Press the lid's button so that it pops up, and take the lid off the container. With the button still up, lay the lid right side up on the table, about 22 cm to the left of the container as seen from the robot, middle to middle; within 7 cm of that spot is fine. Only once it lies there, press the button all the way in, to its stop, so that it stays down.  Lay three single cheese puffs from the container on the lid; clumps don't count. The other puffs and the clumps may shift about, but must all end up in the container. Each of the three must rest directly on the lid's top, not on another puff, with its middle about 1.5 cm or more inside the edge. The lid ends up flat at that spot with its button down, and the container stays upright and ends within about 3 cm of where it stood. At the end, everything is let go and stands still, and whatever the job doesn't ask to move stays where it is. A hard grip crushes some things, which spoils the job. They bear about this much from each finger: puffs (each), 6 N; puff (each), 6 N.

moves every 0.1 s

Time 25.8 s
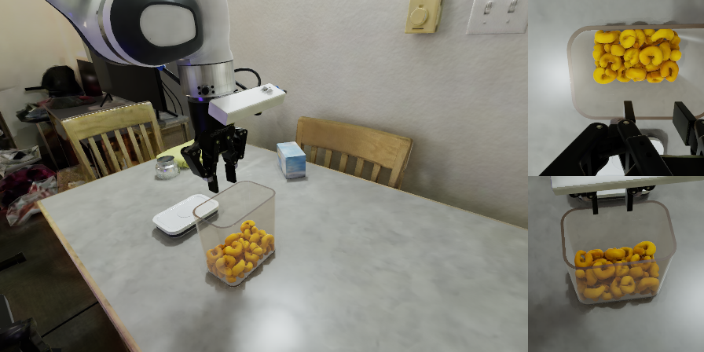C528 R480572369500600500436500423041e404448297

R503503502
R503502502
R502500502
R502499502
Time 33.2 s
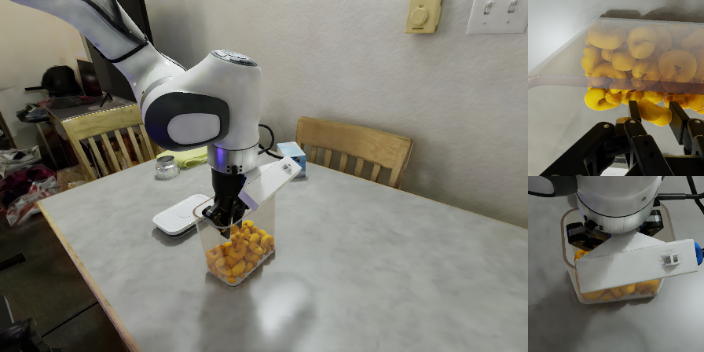C528 R481600370487598513441503419032e419459305

R501502502
R501502502
R501485502
R501468502
R501446502
R500428501
R496419502
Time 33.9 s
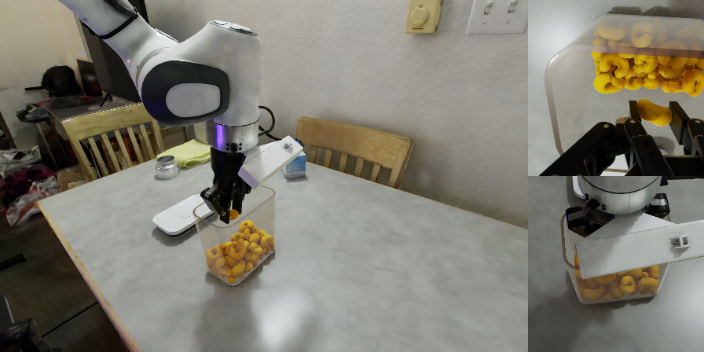C528 R482588370487598513441503419032e415455301

R491418503499500500500
R478440510498500501500
R467463517497501502500
R460482522496501503500
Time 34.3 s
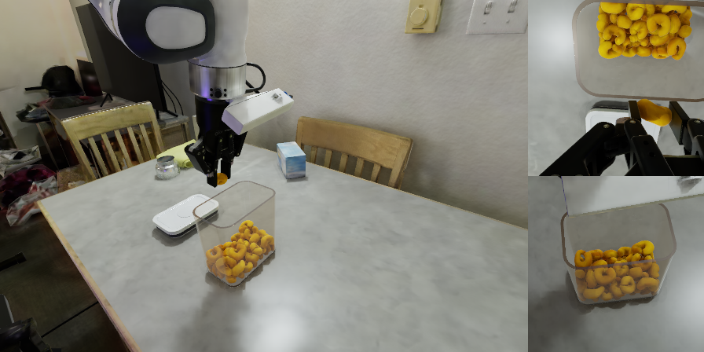C528 R476570373486598511440501420032e406449296

R456496525496501503500
R455501525496500503500
R456502524496500503500
R456503523496501503500
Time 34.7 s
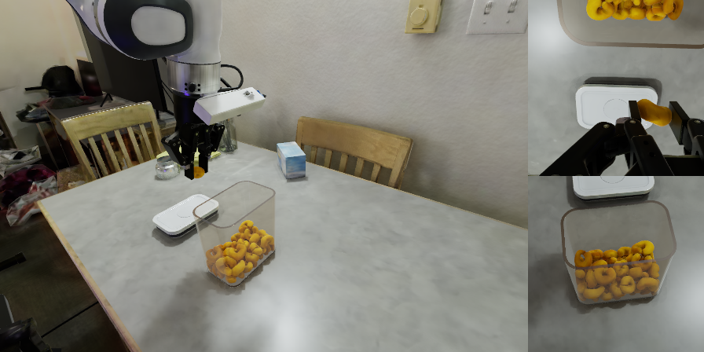C528 R463570381483598507440496420032e403448298

R457504523496501503500
R457506523496501504500
R460513523497501503500
R463521523497501503500
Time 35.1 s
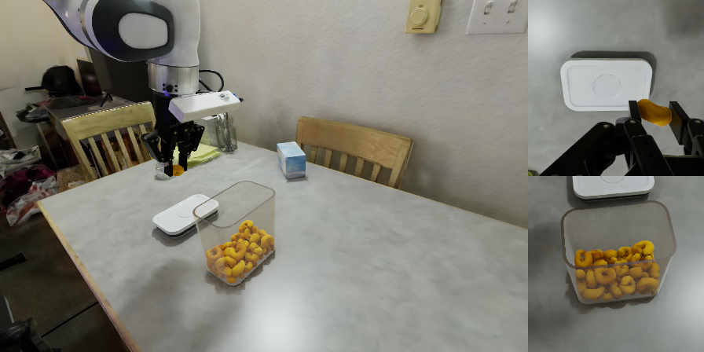C528 R450572388480598503439490421032e402449301

R466526522497500503500
R474535520498500502500
R481542519
R487546518500501501500
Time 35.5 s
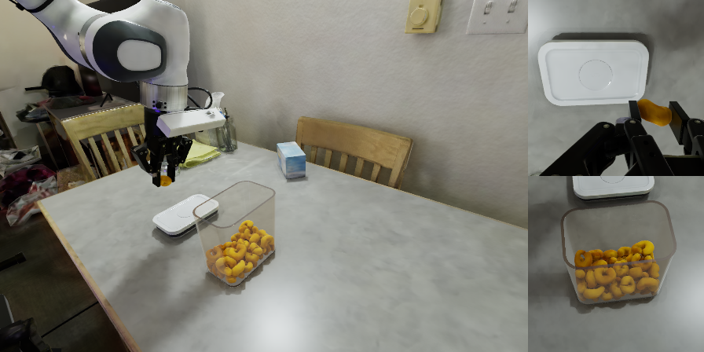C528 R442582392478597500439486422032e404452306

R492548514
R496544512
R498538511
R499531511
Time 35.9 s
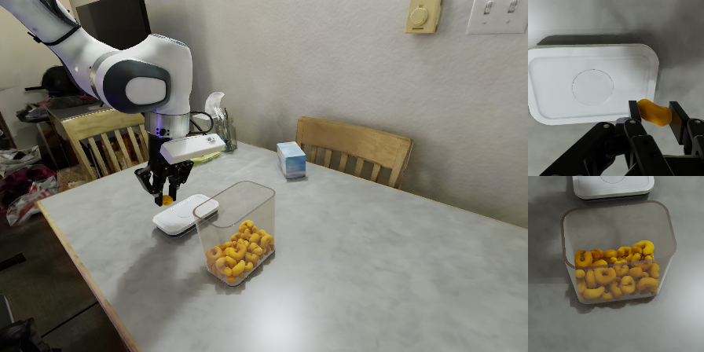C528 R440595392477597499438484423032e408457312

R500524512
R500519512
R501515512
R501512512
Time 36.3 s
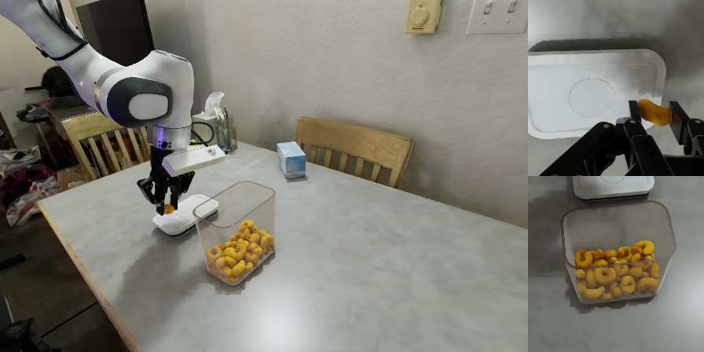C528 R439601392477597499438484423032e410459315

R501511512
R501511512
R501512512
R501512512
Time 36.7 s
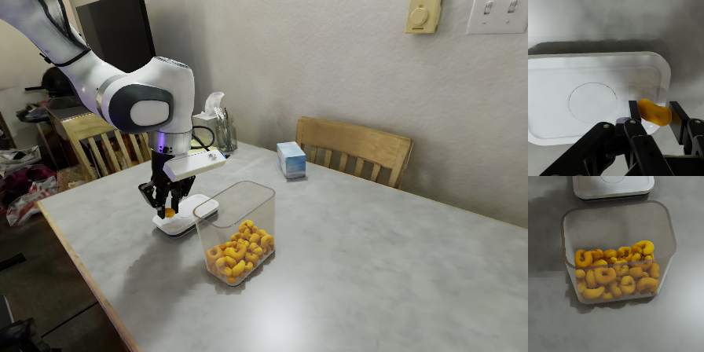C528 R439604393477597499438484423032e410460316

R501509511
R502506511
R502503511
R502501511
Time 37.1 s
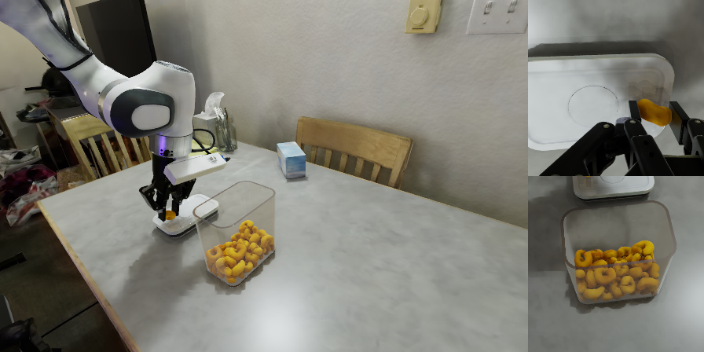C528 R439605393477597499438484423032e411461317

R502501511
R501501510
R501502508
R501502506
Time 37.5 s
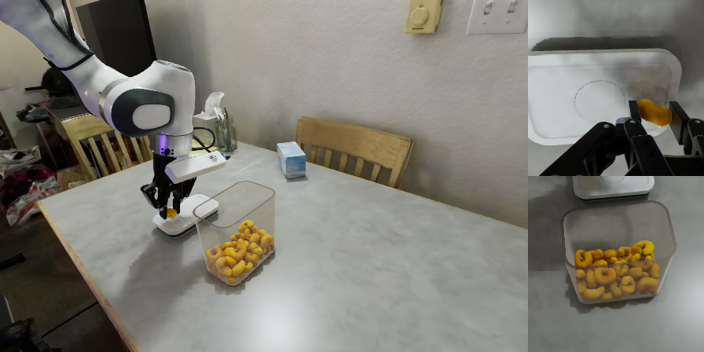C528 R439605395477597500438486423032e411462317

R501502503
hold
hold
hold
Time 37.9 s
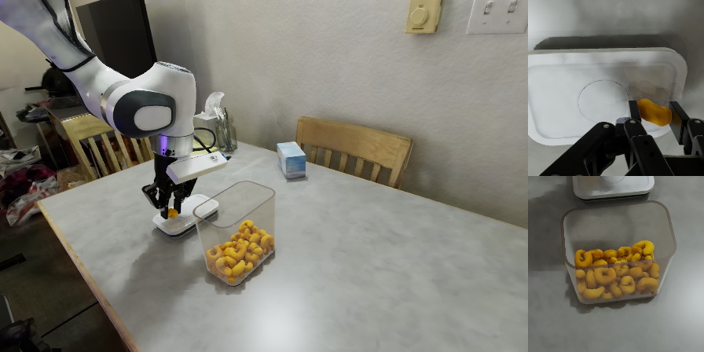C528 R440606396477597500438486423032e412462318

hold
hold
R500499499500499500508
R500499499500500500508
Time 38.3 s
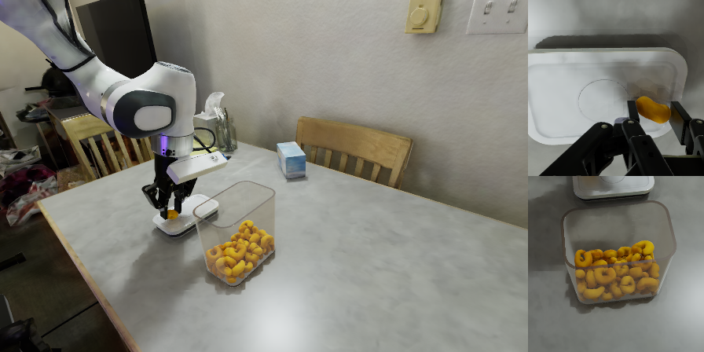C528 R440606396477597501439486422038e412462318

R500497499500500500505
R500496499
R500484499
R500472499
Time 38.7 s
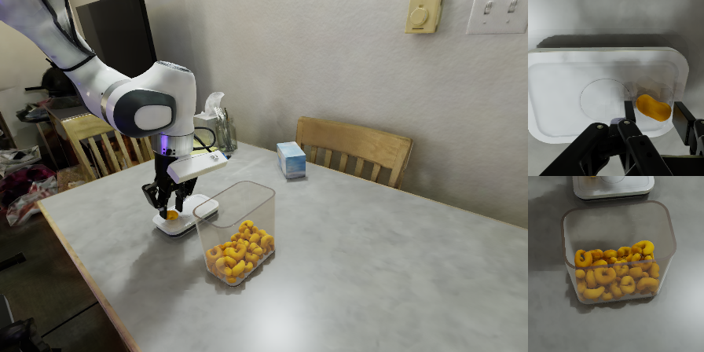C528 R440605396478597501439487422041e411462317

R500452497500500500481
R499434494499500500481
R501423489499500500485
R503418486
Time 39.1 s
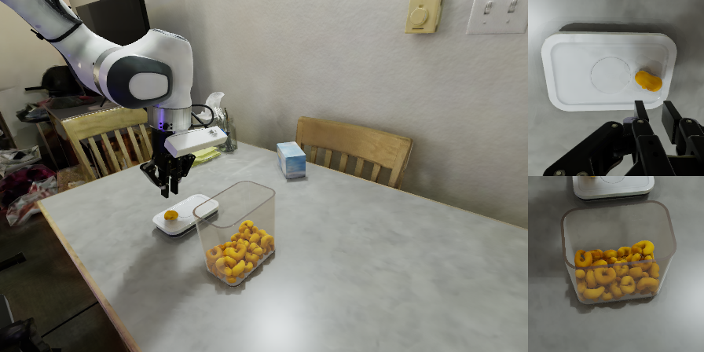C528 R441592398479598502440488421021e408457313

R516428476498504498500
R529440468497506496500
R538462463497507495500
R540480461497508494500
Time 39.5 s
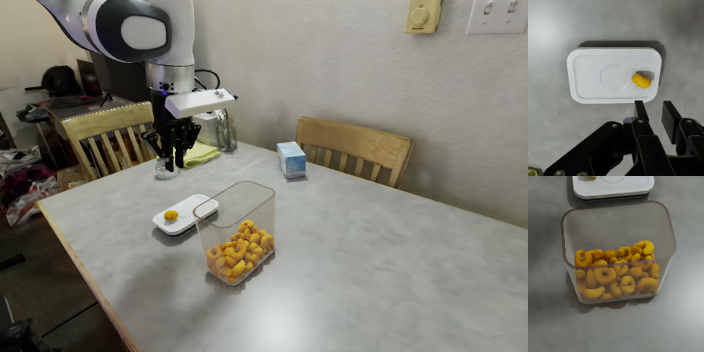C528 R449572393483598503438492422021e402450303

R537493462497508495500
R534500464497507495500
R534502466497507494500
R535502468498507493500
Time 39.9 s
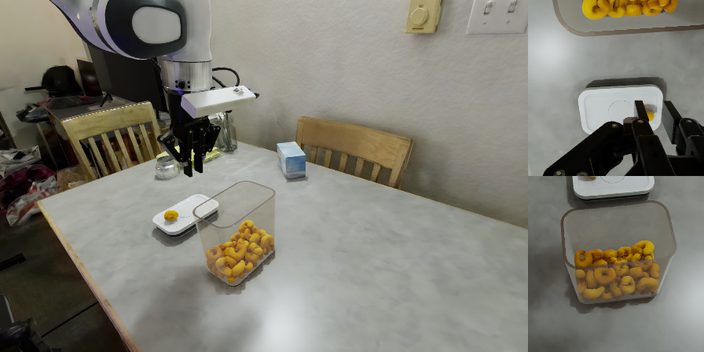C528 R464571383489599502433494426021e404449301

R534502470499507493500
R531501473499507493500
R526501476499506494500
R520501479499506495500
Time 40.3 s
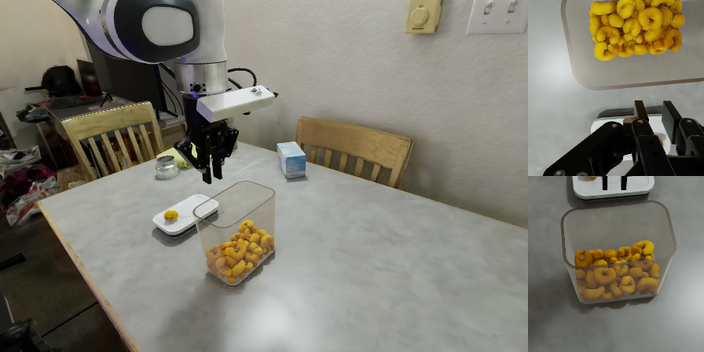C528 R475572376495600501430498429021e405449299

R515501483500505496500
R511501485500505497500
R509501487500505497500
R508501488499504497500
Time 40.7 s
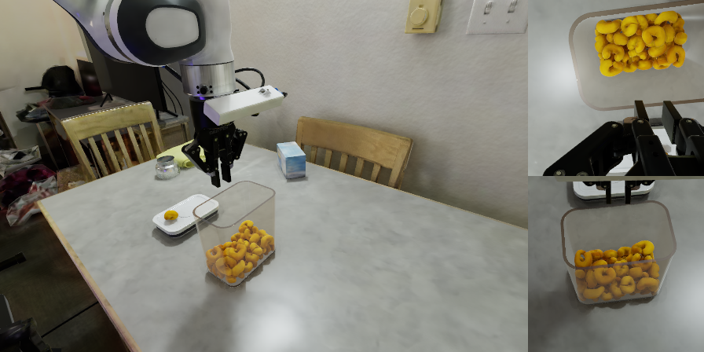C528 R479572373498600502428500430021e406449299

R507501489499504498500
R506501489499504498500
R507501490500505498500
R507501490500505498500
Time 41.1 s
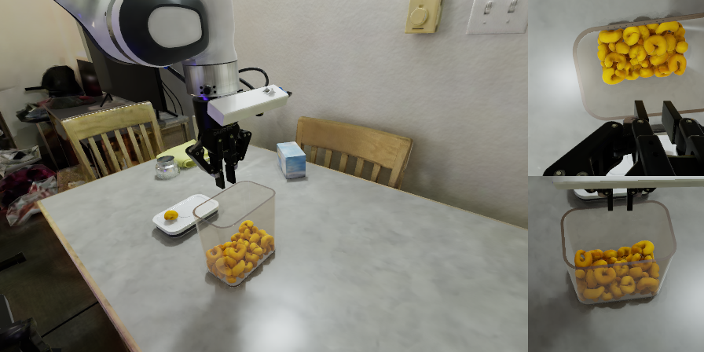C528 R482572372499600502428501431021e406449298

R504502491500504498500
R501502493499504499500
R499502494499503499500
R498501495499503499500
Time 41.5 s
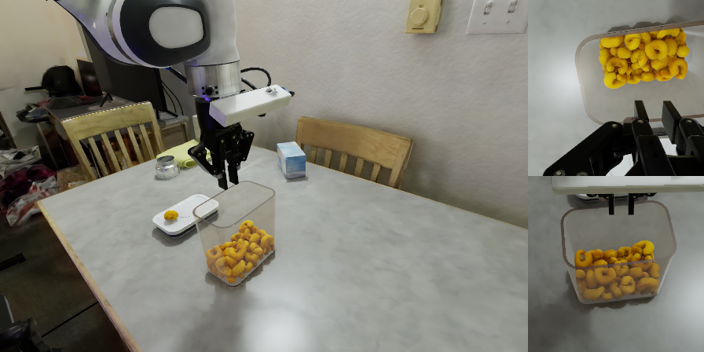C528 R483572371500600502428501431021e406449298

R498501495499504499500
R498501495500504499500
R498501496
R498500496
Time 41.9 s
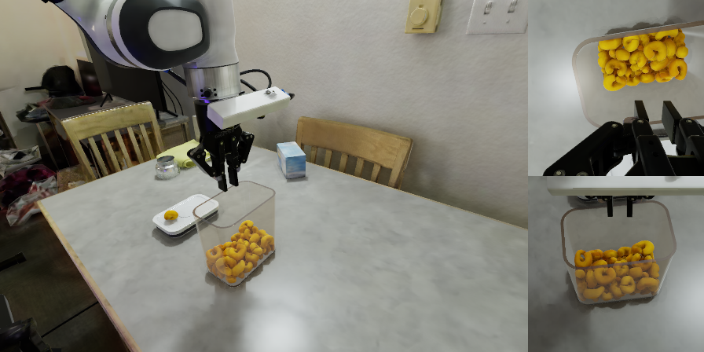C528 R483573370501600501426502433021e406449298

R498498497
R499497498
R499497499
R499497499
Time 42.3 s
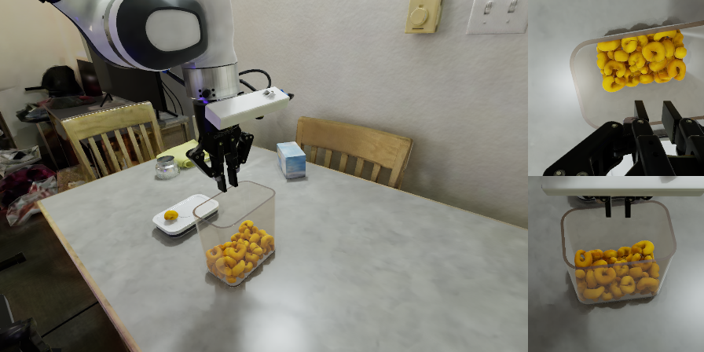C528 R482573370501600502425502434021e406449298

hold
hold
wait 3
R503513498500503502500
R506525496501506503500
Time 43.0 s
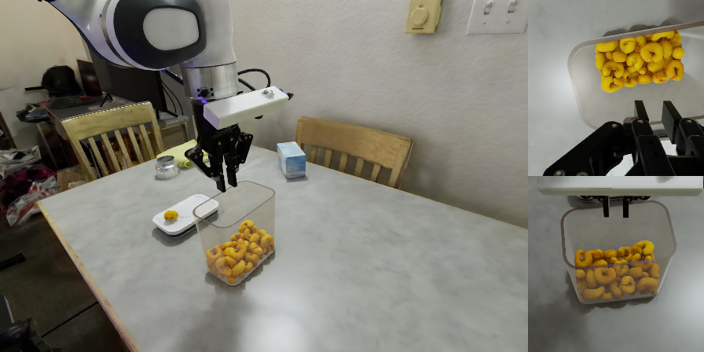C528 R482573369501600501425502434021e406449298

R508539495502508503500
R509549496502509504500
R509552498503510504500
R507552501502507504500
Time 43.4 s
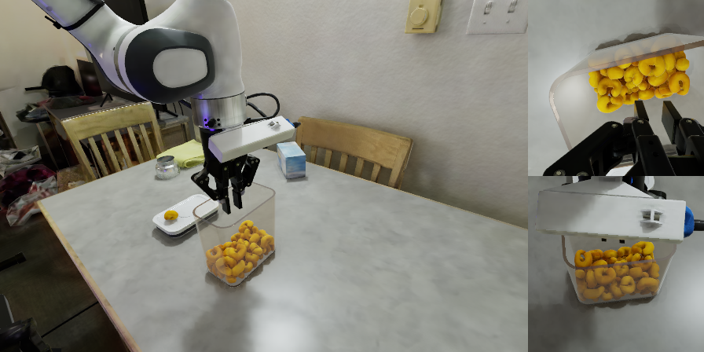C528 R484585366500600502420501440021e410452301

R505548503502505503500
R503542505502503502500
R502531506502502502500
R502525506502502502500
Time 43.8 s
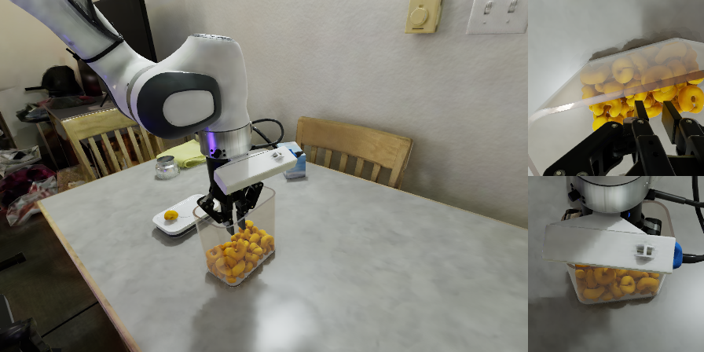C528 R484596365499600502419500442021e415456305

R502521506
R502516507
R502515507
R502515507
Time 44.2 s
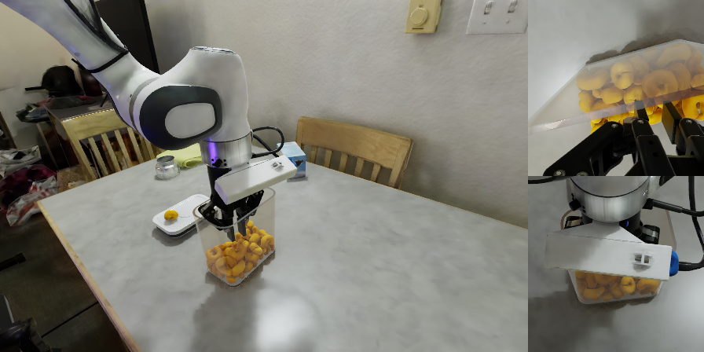C528 R484600365499600502418501442021e417458306

R502513507
R502513507
R502514508
R502513508
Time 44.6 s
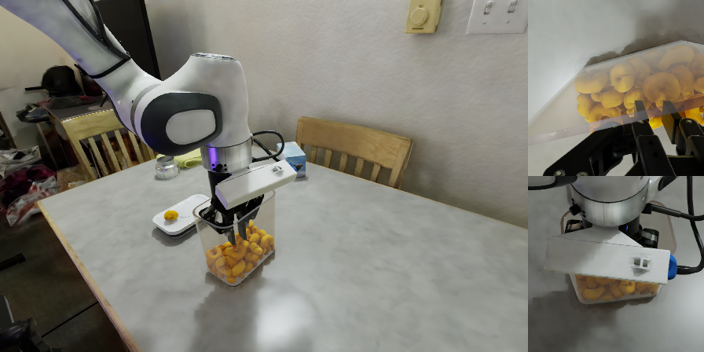C528 R484602365499600502418501442021e418459307

R502514508
R502515508
R502514508
R502512508
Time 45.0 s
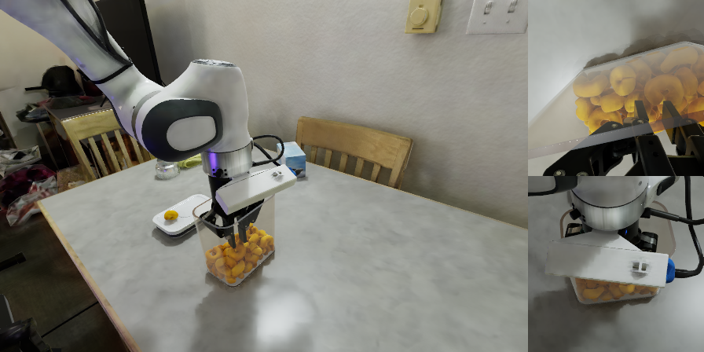C528 R484604365499600502418501443021e419460308

R502510508
R502508508
R502507508
R503507507
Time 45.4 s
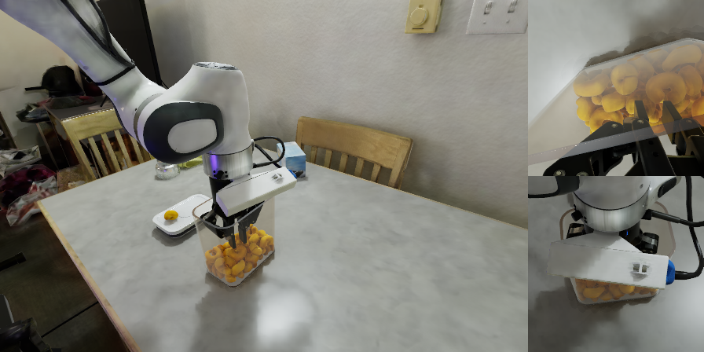C528 R484605366499600503417501444021e419460308

R502506505
R502503502
hold
hold
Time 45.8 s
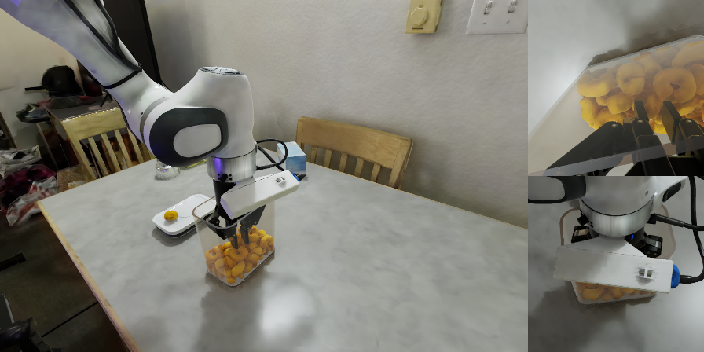C528 R485607367498600504417501443021e421462309

R499498499
R498499499
R498499499
R498499499
R498499499
R498499499
R499499499
R499499499
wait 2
R499498499500500500491
R499498500500500500491
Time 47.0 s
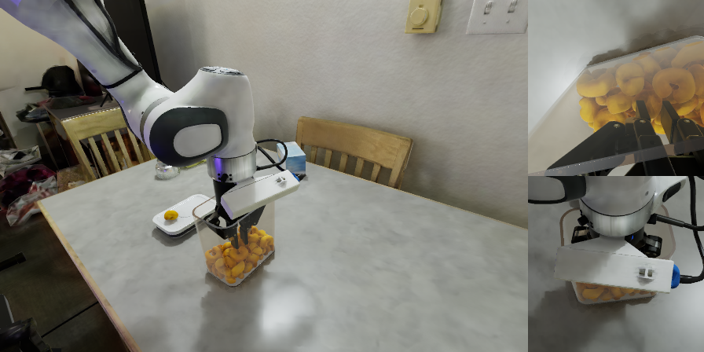C528 R485607367497600504418500443016e421462309

R499499499500500500494
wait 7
R500494500
R500489500
R499482500
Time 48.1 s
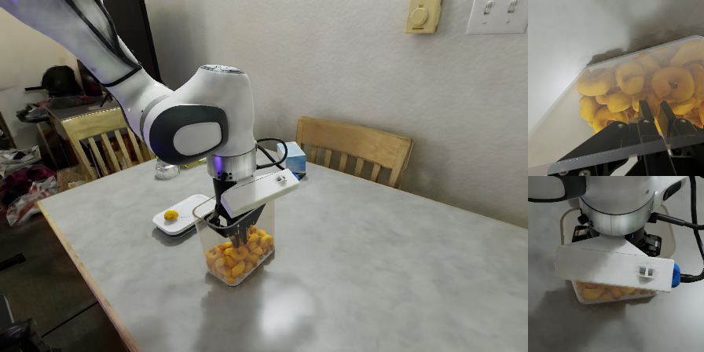C528 R485606367497600504418500443013e420461308

R499477499
R499481499
R499487498
R499494497
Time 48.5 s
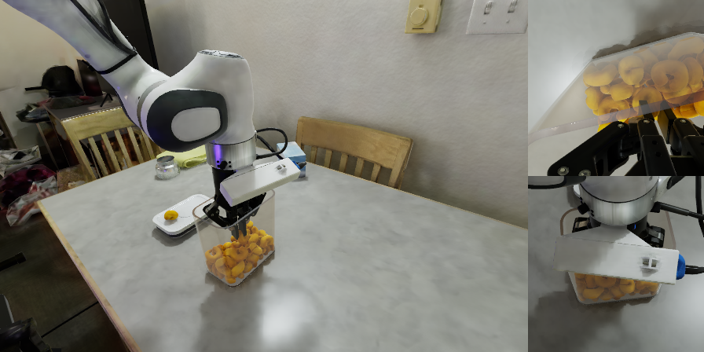C528 R485601367497600504418500443013e419459307

R498498497
R499499497
R500498498
R500498499
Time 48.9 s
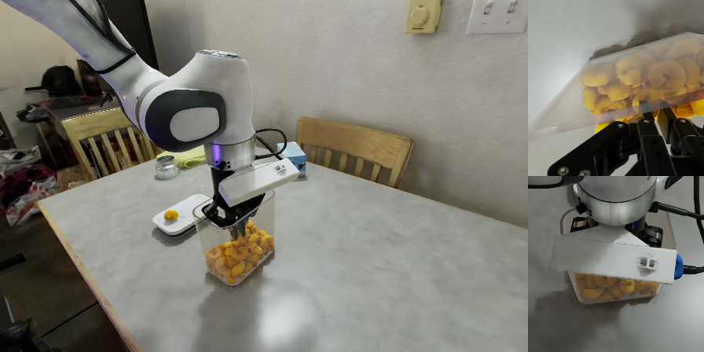C528 R485601367497600504418500443013e418459307

R501498499
hold
hold
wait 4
R500483500
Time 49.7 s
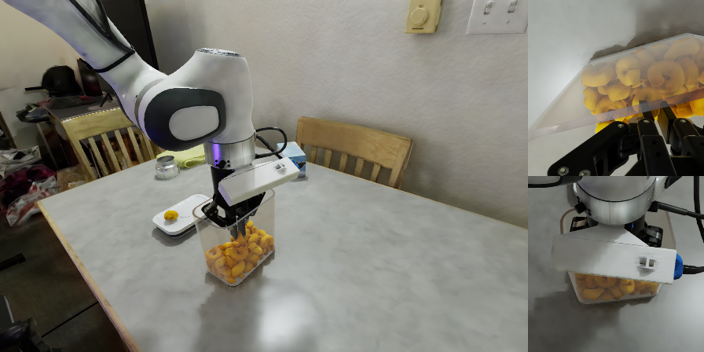C528 R485600367497600504418500443013e417458306

R500467500
R500446500
R501431500
R498425504
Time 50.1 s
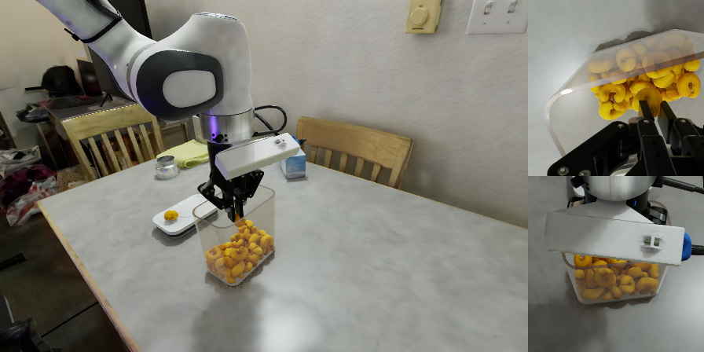C528 R485589367496600505418500443013e413454302

R495424507499500499500
R487446519498499499500
R480469531
R476488539497498500500
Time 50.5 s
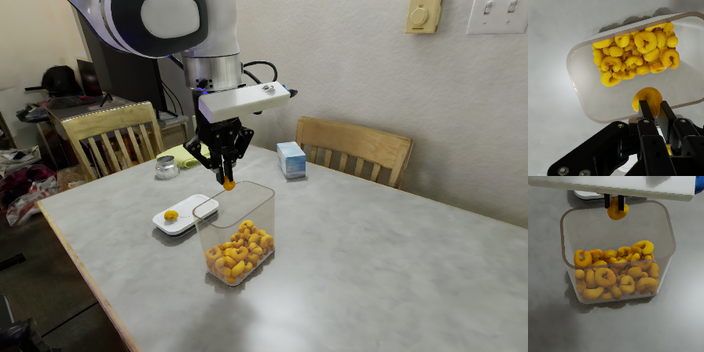C528 R480569371497600504419500442013e404448296

R474501544497498501500
R476505545497498501500
R479507547497499501500
R489508536
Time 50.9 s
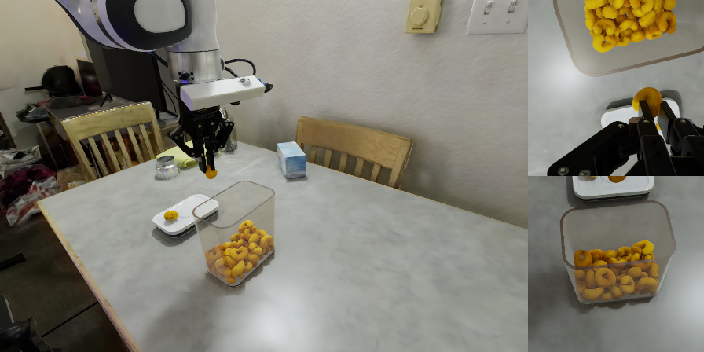C528 R470568381495600502421497439013e403448299

R490508537
R488509539498499500500
R483508545
R487507537
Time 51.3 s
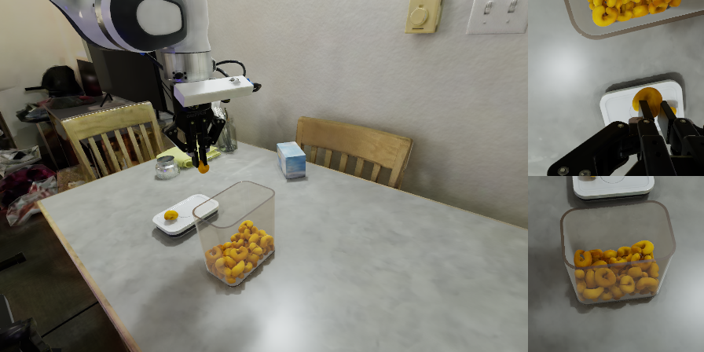C528 R465569389494600501421496438013e403450303

R486509539498499500500
R485510540497499501500
R482511545497498501500
R480518548497498501500
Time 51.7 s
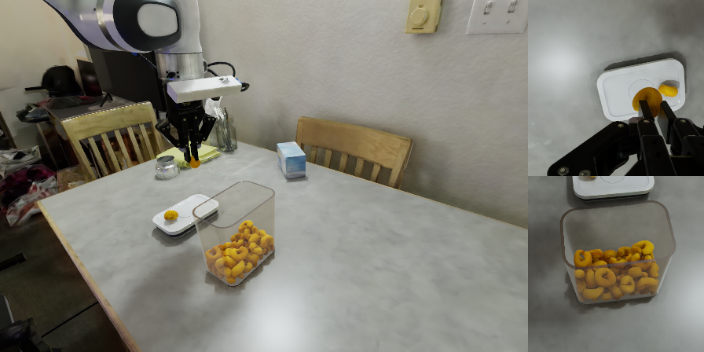C528 R457570399493600499423494437013e404453308

R480524548
R481530547
R486539540498500500500
R491546535
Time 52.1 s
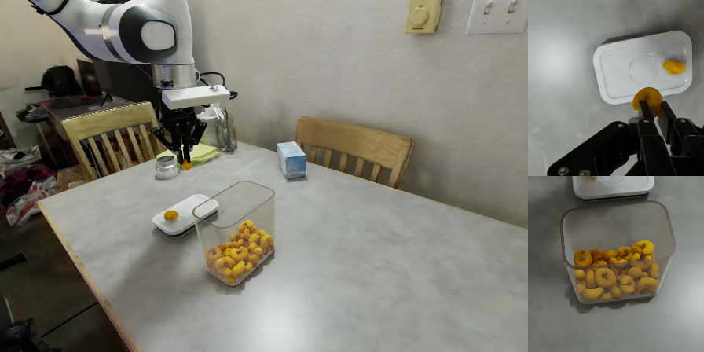C528 R450577408492600497424492435013e406457315

R495550532
R499552527
R501550524
R502545520
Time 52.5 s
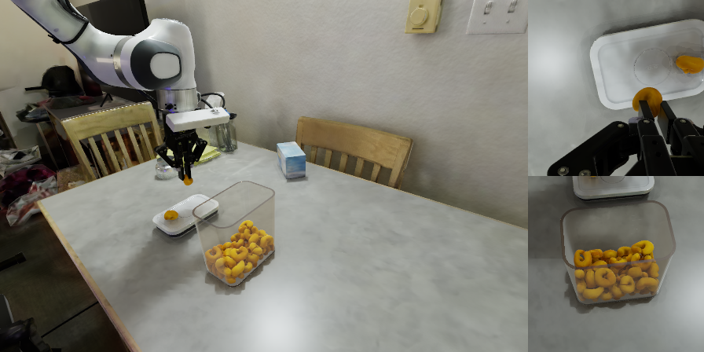C528 R448588411491599495424490435013e408463321

R503538519
R503530518
R503525517
R503522516
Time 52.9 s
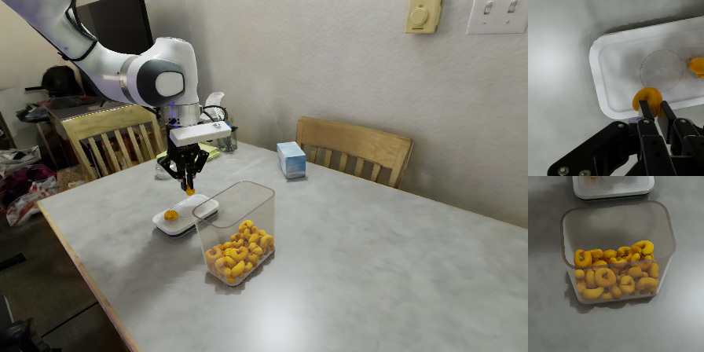C528 R448597412491599495424490436013e410467324

R503520516
R503519515
R503519515
R503519515
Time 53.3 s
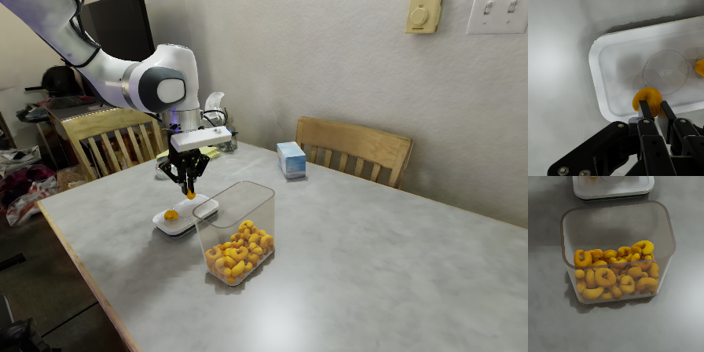C528 R447600412491599495424490436013e411469326

R503519515
R504516515
R504513515
R504511514
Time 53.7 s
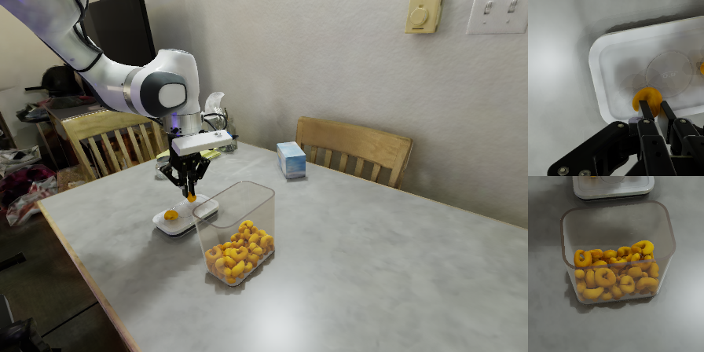C528 R447602413491599495424490436013e411470327

R504509514
R503509513
R502509511
R501507508
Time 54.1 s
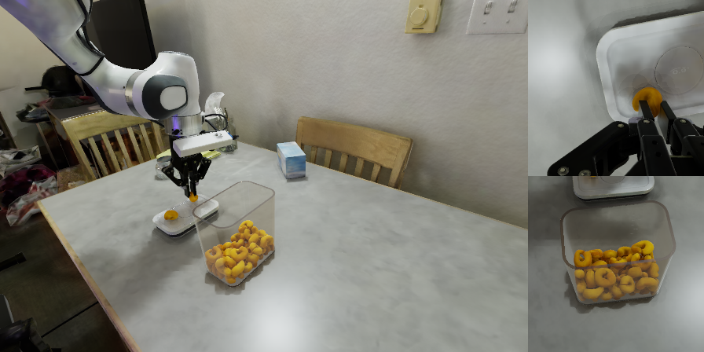C528 R448604415492600497424492436013e412471328

R502504505
R502501502
R501498500
R501498498
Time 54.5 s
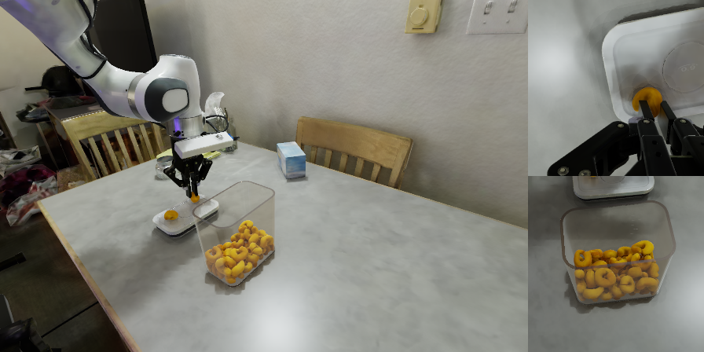C528 R448605417493600497424493436013e412473329

R500498497
R500498497
R500498497
R499498497
R499498498
R499498498
R499498498
R499498498500499500518
R499498498500499500518
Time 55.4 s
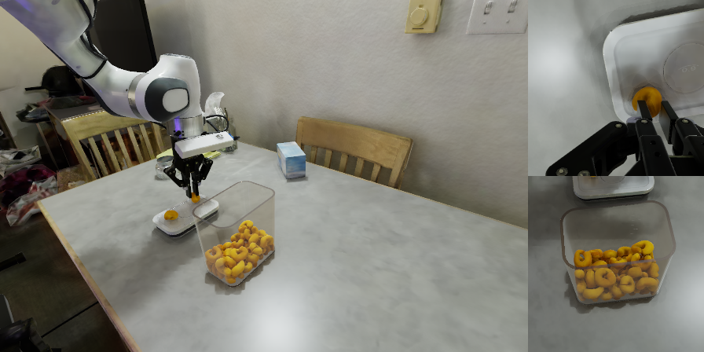C528 R449605417493600497423493436016e412473329

R499497498500499500515
R499496497500499500505
R498483497
R498471497
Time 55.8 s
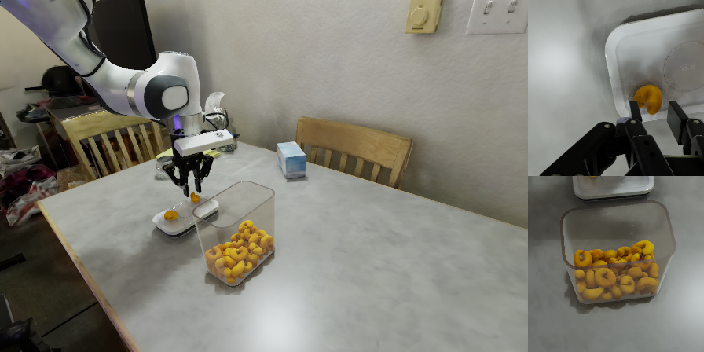C528 R449604417493600498424493436031e412472328

R499450495
R499434493
R503425488
R506423483
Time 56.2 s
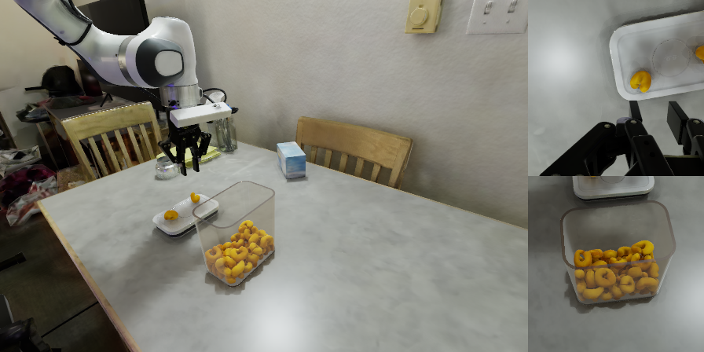C528 R451584417495600497424494436031e408464322

R514442474502499500500
R519462466503499499500
R522479460504498498500
R516491468503498499500
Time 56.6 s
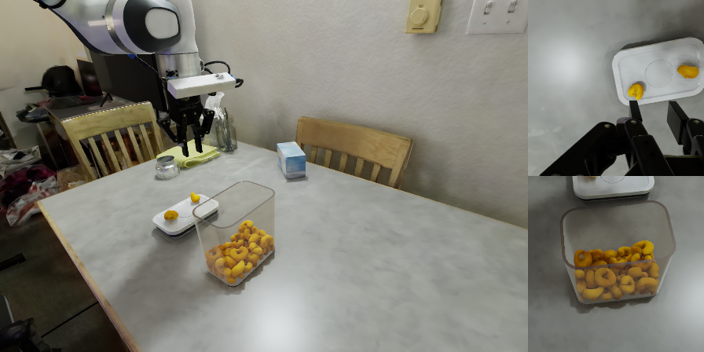C528 R457570408498600499423498436031e405456313

R518498470505497498500
R520502471506497498500
R525504467506497497500
R520503473505498498500
